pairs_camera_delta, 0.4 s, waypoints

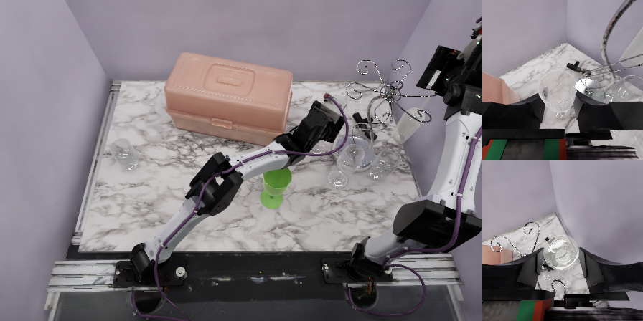R 516 -205 783, 36 -51 78, 91 36 -19, 74. L 288 -133 996, 63 -58 52, 77 56 -30, 55. Camera 955, 2 -50 -87

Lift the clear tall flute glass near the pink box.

R: position x=+18 y=-11 z=+5 rotation rx=+1.1 ry=+0.8 rz=+1.3 grip=-41 | L: position x=+0 y=+3 z=+3 rotation rx=-0.2 ry=-0.3 rz=+0.2 grip=-41
